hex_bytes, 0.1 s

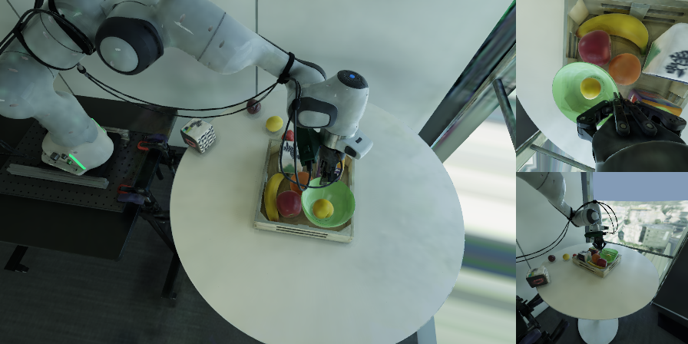R 202 801 450, -3 98 -19, -3 19 98, 4. Camera 874, 1 86 52, 100 -1 0

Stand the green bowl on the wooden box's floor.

7FB8018008037F77FAFF5
